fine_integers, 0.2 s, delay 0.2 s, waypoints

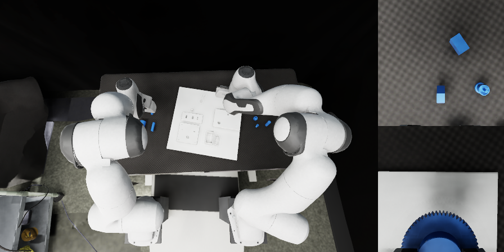R 572 -206 77, 0 3 -100, -16 -99 -3, 32. L 514 303 79, 0 0 -100, -19 -98 0, 28. Camera 48 29 1173, 32 0 -95, 0 -100 0
57221,-20632,7718,-31037,2575,-25,3224,51403,30346,7878,31262,-2923,-13,2796

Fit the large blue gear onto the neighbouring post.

58372,-15251,8481,-31286,2870,48,0,51446,30340,7813,31239,-2991,-12,2976
